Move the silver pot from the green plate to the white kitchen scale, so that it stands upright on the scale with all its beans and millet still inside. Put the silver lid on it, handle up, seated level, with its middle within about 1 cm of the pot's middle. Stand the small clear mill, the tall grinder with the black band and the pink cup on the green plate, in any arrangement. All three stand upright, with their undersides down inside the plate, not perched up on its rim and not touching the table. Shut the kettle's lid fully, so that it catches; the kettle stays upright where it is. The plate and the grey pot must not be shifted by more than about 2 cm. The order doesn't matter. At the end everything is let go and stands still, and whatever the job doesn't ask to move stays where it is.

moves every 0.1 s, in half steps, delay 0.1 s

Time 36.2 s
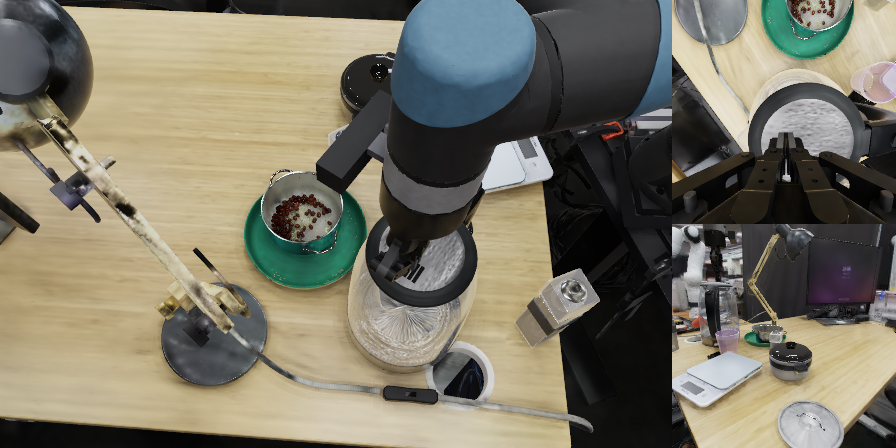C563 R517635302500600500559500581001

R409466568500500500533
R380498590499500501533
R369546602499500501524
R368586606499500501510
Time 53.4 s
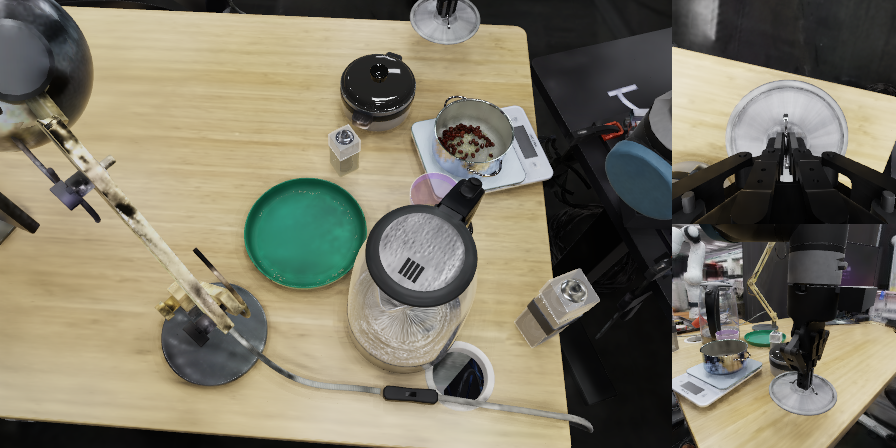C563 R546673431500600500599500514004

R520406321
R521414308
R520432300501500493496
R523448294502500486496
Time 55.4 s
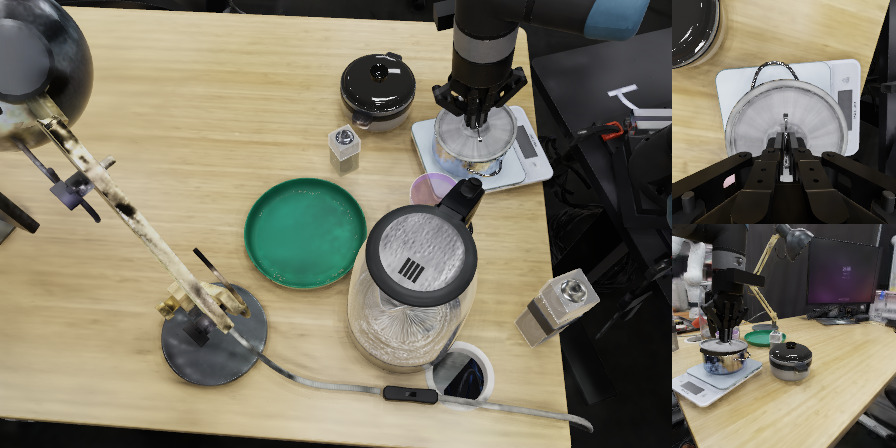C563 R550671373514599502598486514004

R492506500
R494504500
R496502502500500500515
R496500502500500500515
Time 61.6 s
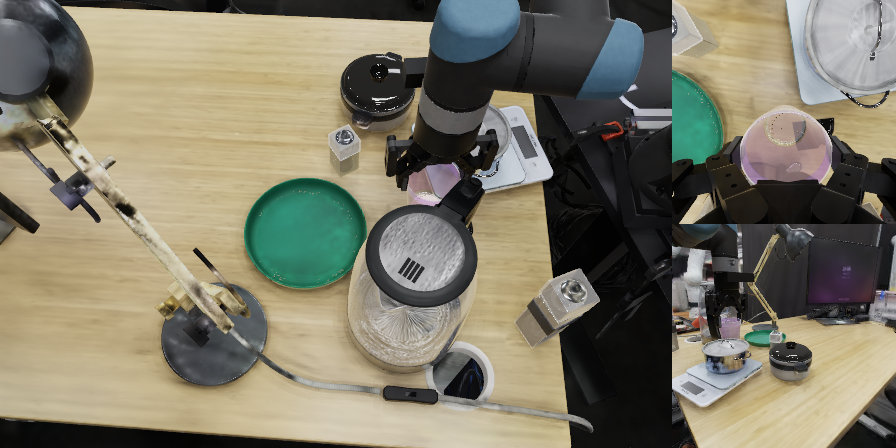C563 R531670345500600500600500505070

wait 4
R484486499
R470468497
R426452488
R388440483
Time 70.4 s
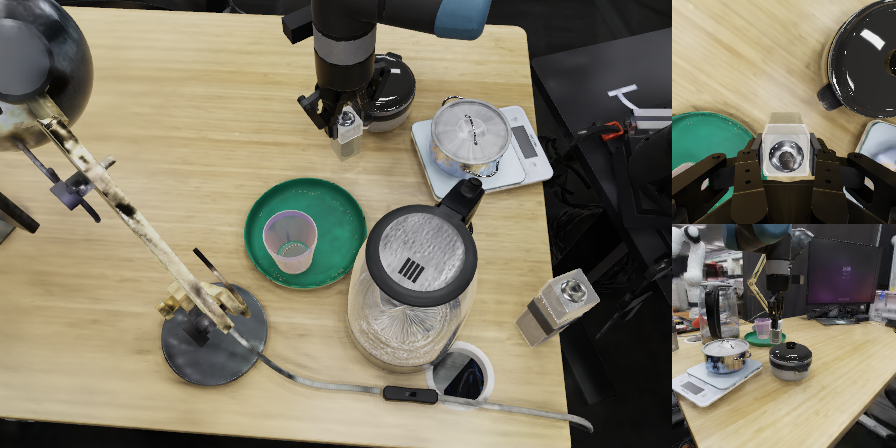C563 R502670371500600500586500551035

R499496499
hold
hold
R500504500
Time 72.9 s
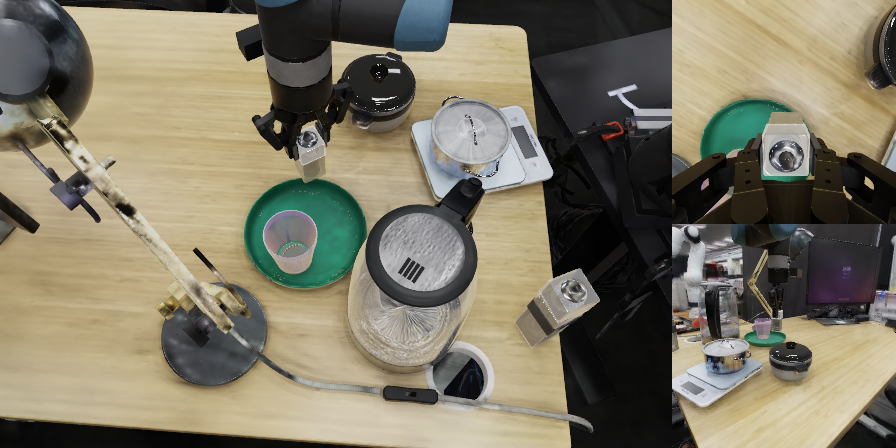C563 R485667355500600500589500545035

R450580442
R469574466
R482566481
R490552490
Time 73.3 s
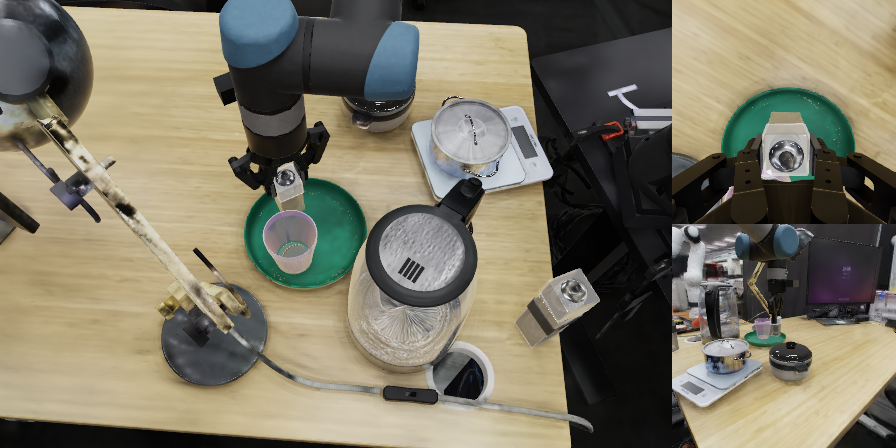C563 R480675348500600500590500544035

R494540497
R497526500
R499516501
R499510501500500500519
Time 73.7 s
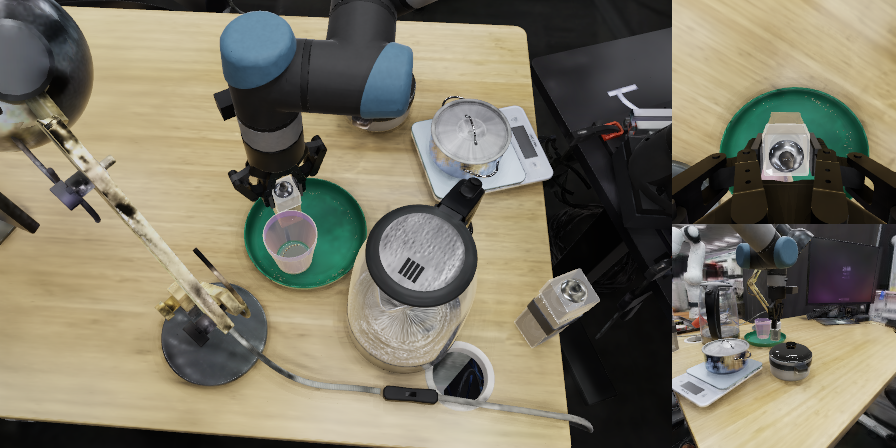C563 R479680347500600500590500543035

R500506500500500500519
R500504500500500500519
R500502500500500500519
R500500500500500500519
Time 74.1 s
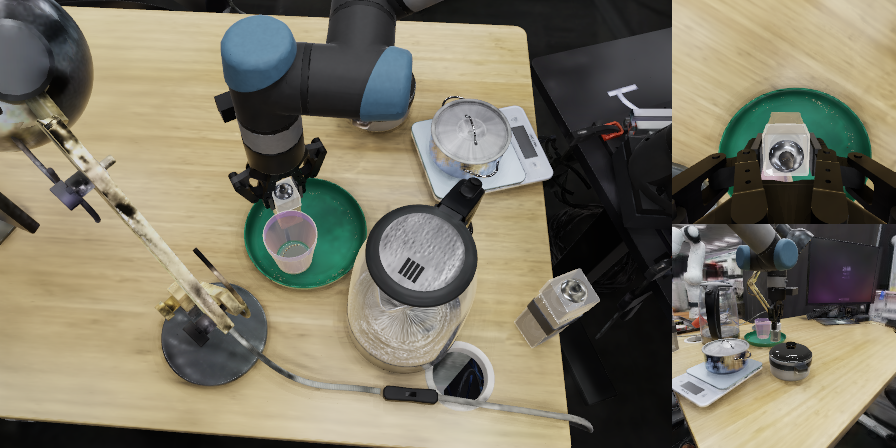C563 R479681347500600500590500543042

R500500500500500500505
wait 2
R500474500
R500450500
R500426500
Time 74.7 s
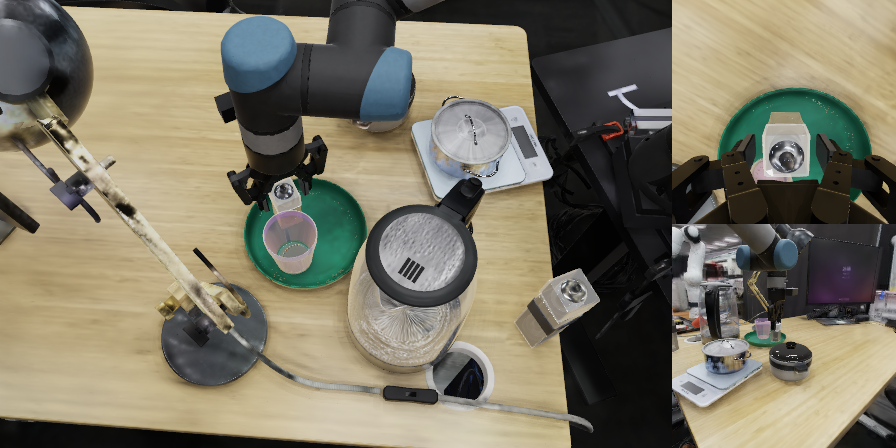C563 R479681347500600500590500543054

R501406499
R520392491499502501512
R539382482499502501512
R572366466499502501512
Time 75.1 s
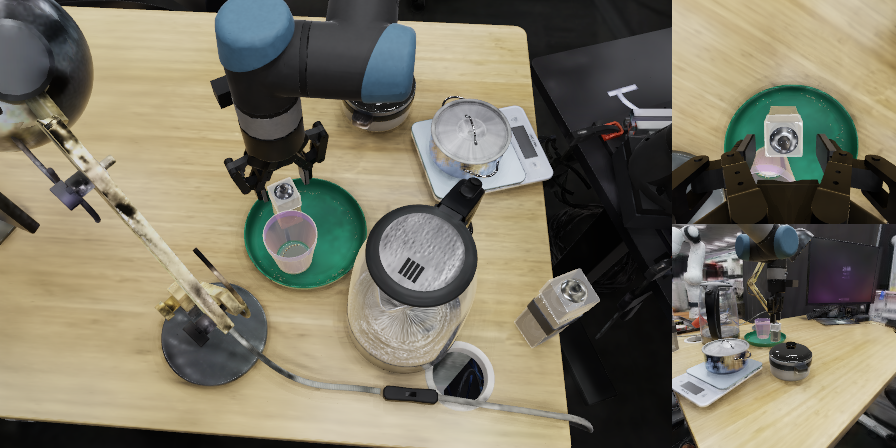C563 R480672347500600500590499543054

R599352456500502503512
R627348446500504503505
R645348441
R664358439500506500500
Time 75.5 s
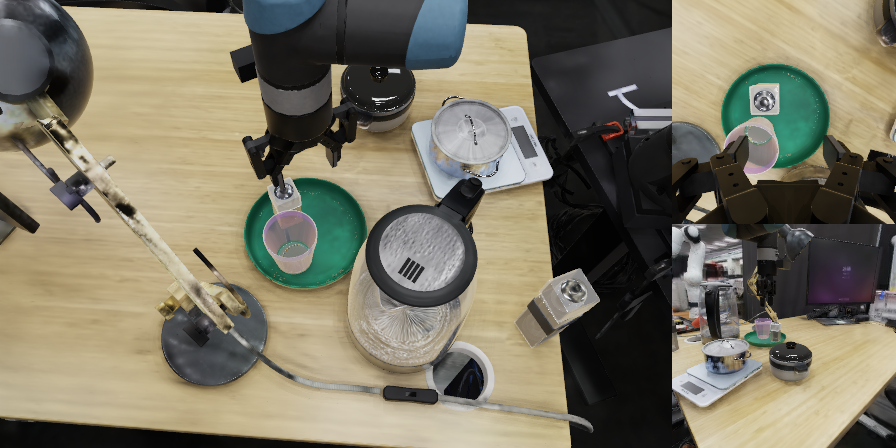C563 R492654342500600500591500542066

R675366439
R688386437500506500500
R696404437500506500500
R703432432500508500500
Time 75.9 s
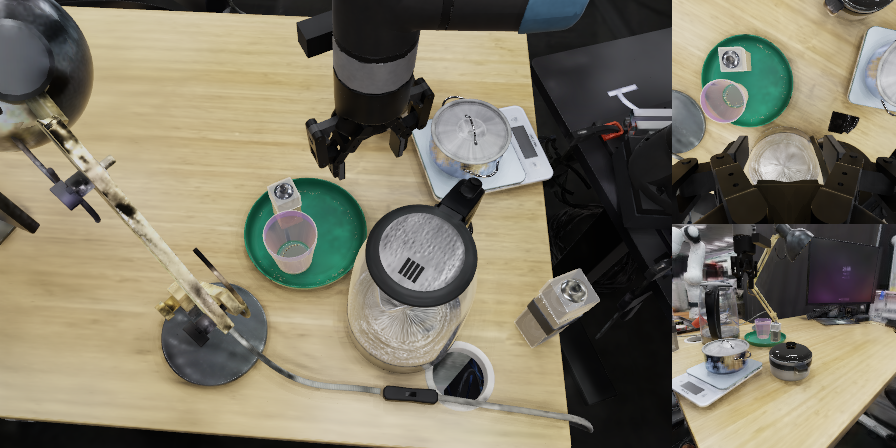C563 R510640335500600500592500540066

R708454427500508500500
R705488415500508500500
R701514406500506500500
R687544393499506501500
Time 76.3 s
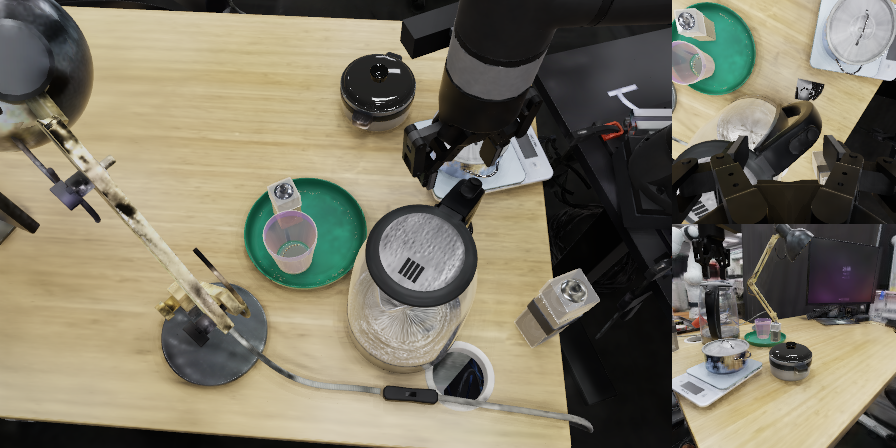C563 R534634326500600500593500537066

R676568385
R653586383
R636598384500504503500
R604592403
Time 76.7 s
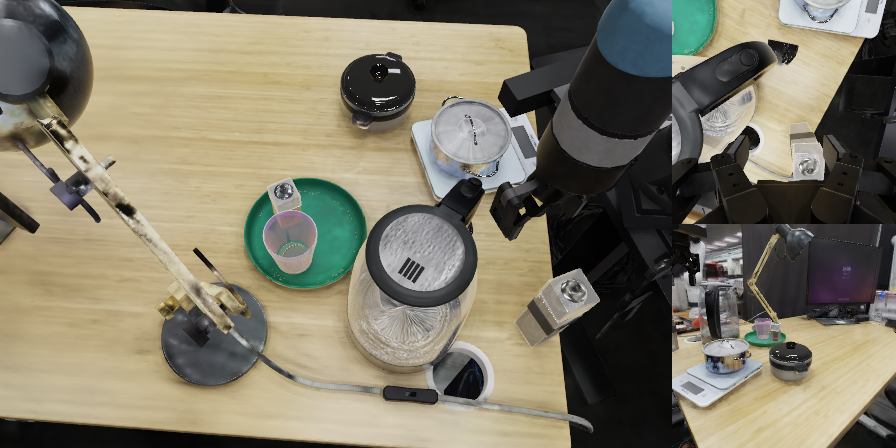C563 R555642313500600500593500536066

R578582422
R549556450
R530536471
R516518485
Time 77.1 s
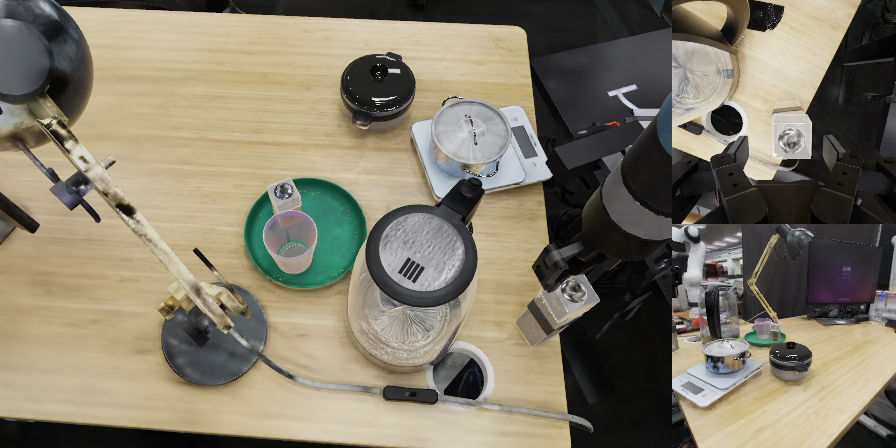C563 R566652303499600500594500534066

R507508493
R503504497
hold
hold
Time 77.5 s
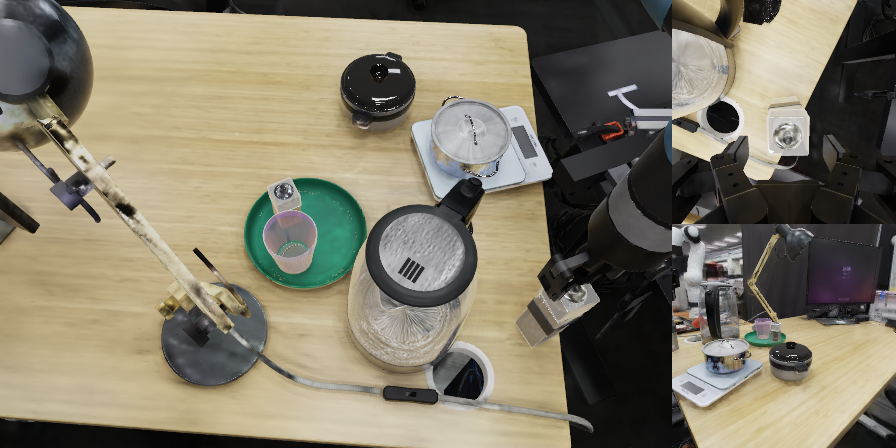C563 R567653302499600500594501534066

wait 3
R503516500
R504534501500498500500
R504550501
R504562501
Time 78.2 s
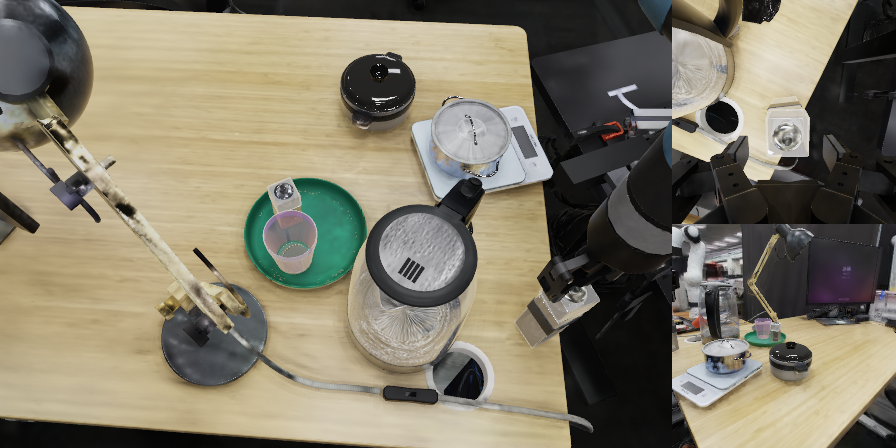C563 R567655302499600500594501534066

R501560501
R501556501
R501544501
R500536500
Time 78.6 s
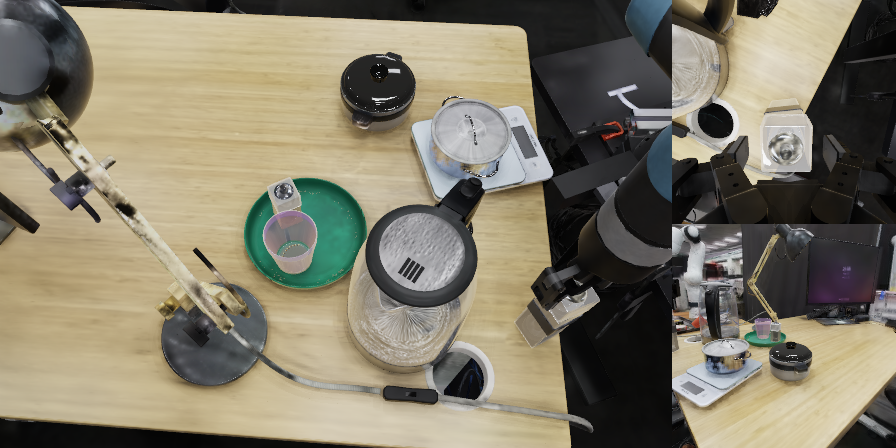C563 R568662302499600500594501535066

R500524500
R500514500
R500510500500498497460
R500506500500498497460
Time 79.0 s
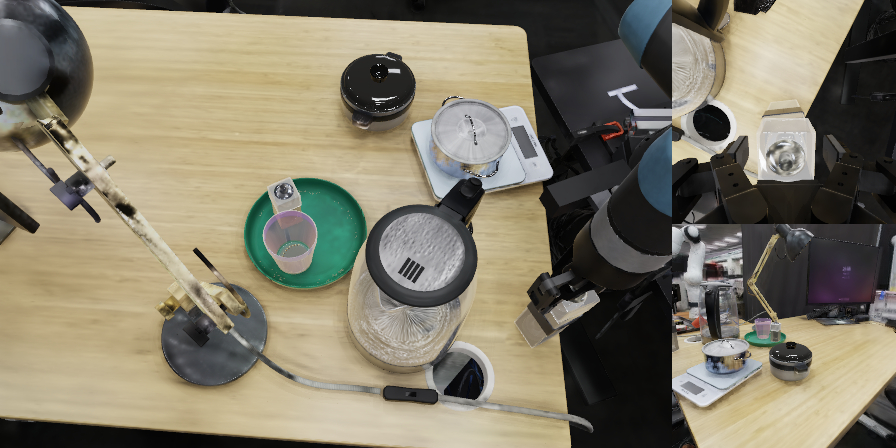C563 R568665302499600500594501535066

R500504500500498500460
hold
R499486501500500500460
R499468501500500500460
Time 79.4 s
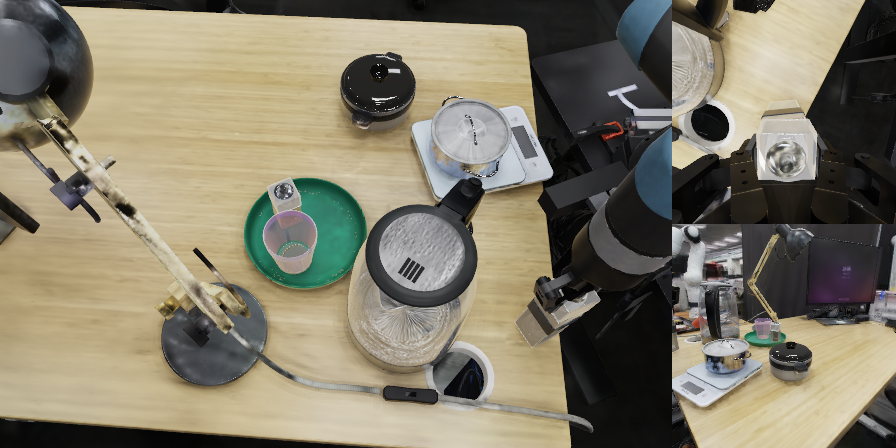C563 R568666302499600500593500536042

R500446500500500500460
R499426501500500500460
R497424500500502500460
R497428500
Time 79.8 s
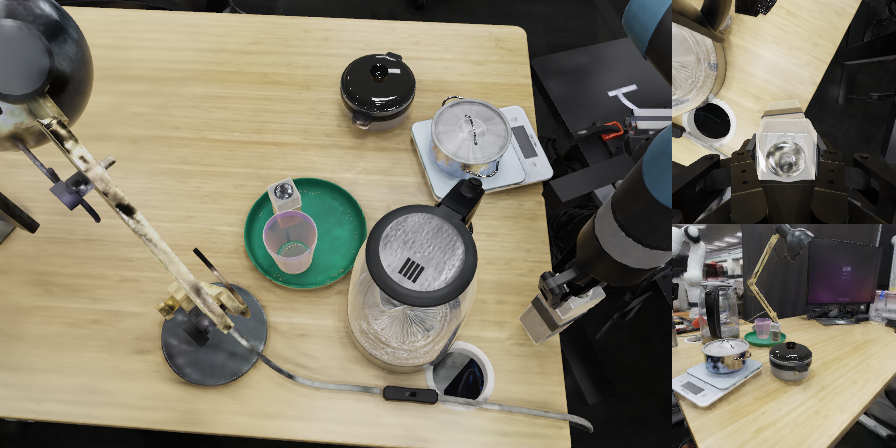C563 R568660302500600500593500536042

R497448500
R497464500
R497478500
R497486500
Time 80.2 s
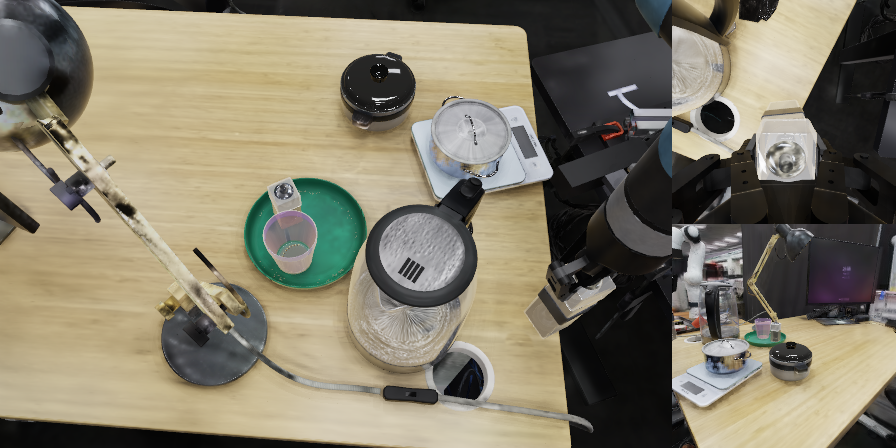C563 R568655302501600501593499536042

R497490500
R497492500
R497494500
hold
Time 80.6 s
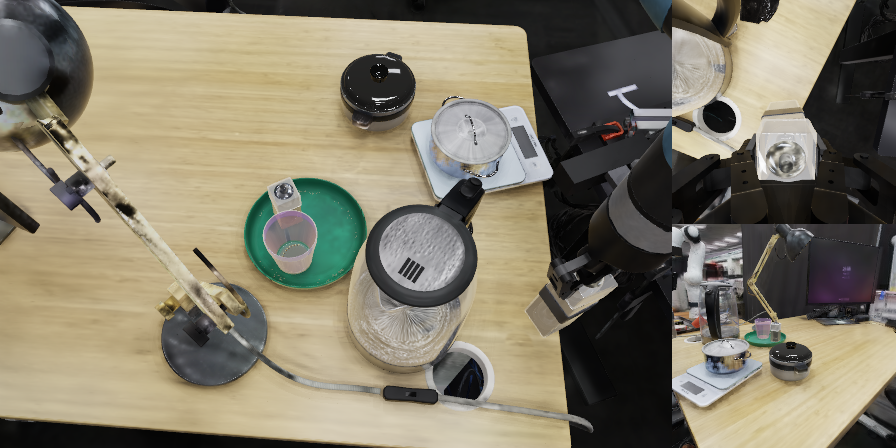C563 R568654302500600500594500535042

hold
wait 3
R498490520
R494476538
R484460581
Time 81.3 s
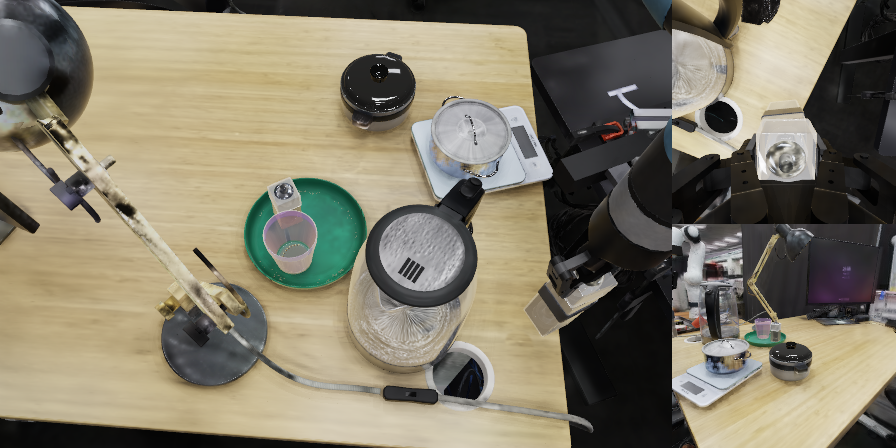C563 R568653302500600500594500535042

R474448621
R461442656
R449440680
R430442689
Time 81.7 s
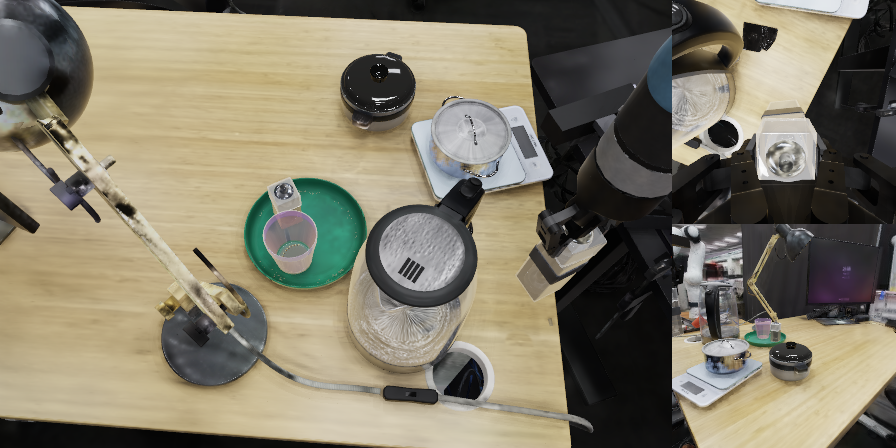C563 R564647318500600500594500535042

R416444692
R388452678
R367462666
R339482631
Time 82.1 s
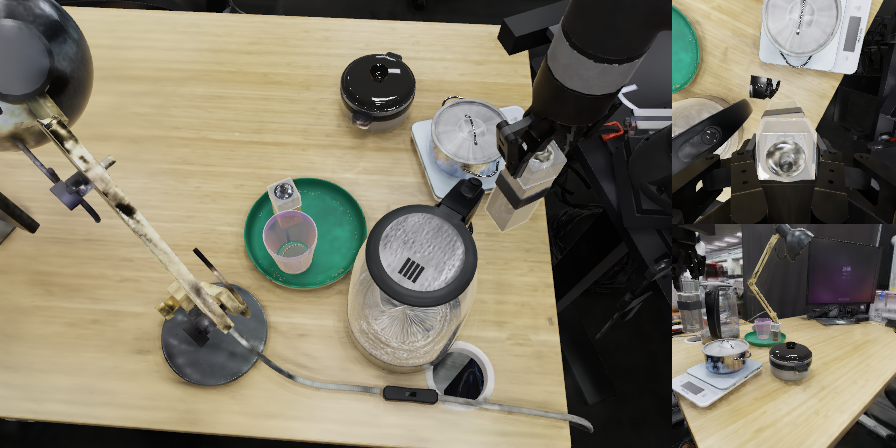C563 R552640340500600500594500535042

R317502602
R301528558
R293548522
R294568488
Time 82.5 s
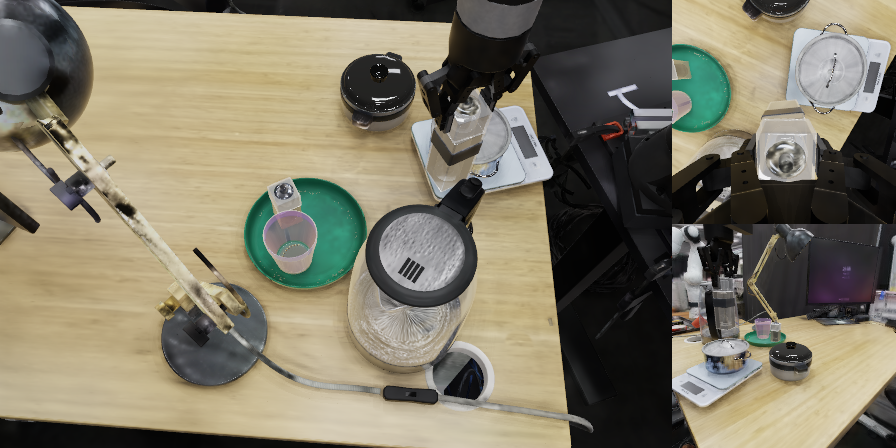C563 R534640350500600500594500535042

R296582463
R316588448
R334592440
R375588449
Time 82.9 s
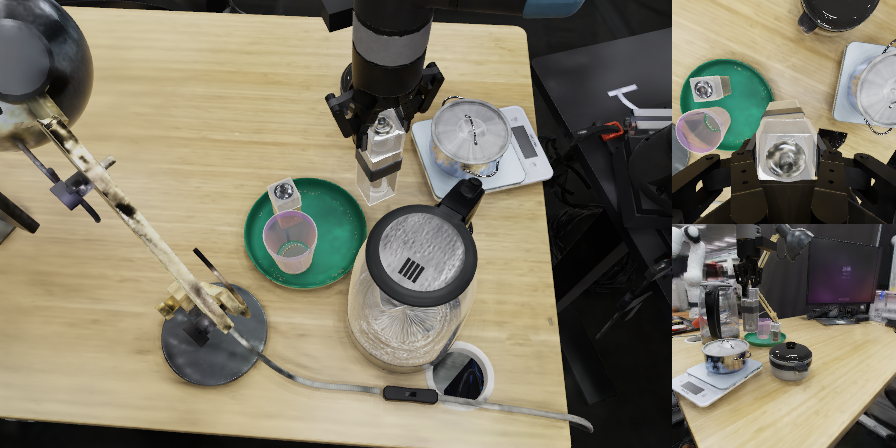C563 R510648348500600500594500535042

R411584461
R445578474
R470572483
R485560489
